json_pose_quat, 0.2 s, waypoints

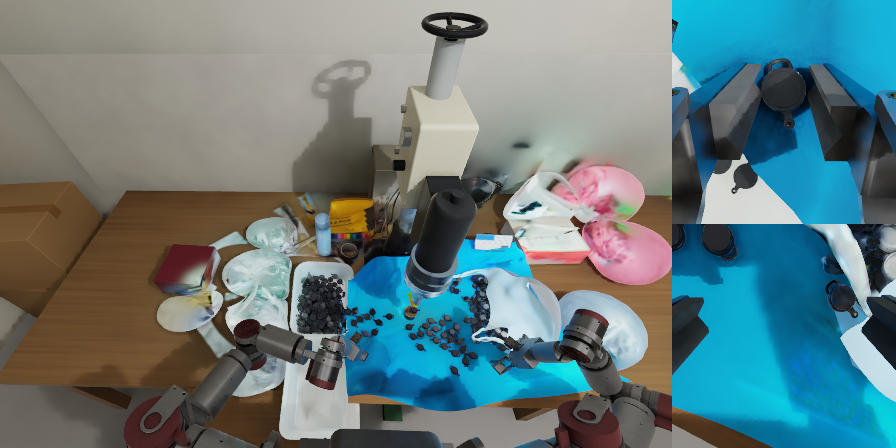R 321 -460 159, 30 3 -95, 61 -77 17, 82. L 345 13 106, 31 -22 -93, -59 -81 0, 27. Camera -53 62 1222, 66 3 -75, 3 -100 -1
{"right": {"position": [0.321, -0.460, 0.159], "rotation": [0.037, 0.930, 0.334, 0.147], "gripper": 0.082}, "left": {"position": [0.345, 0.013, 0.106], "rotation": [0.057, 0.934, -0.302, 0.183], "gripper": 0.027}}

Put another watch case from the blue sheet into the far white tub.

{"right": {"position": [0.320, -0.460, 0.159]}, "left": {"rotation": [0.056, 0.934, -0.301, 0.183], "gripper": 0.011}}
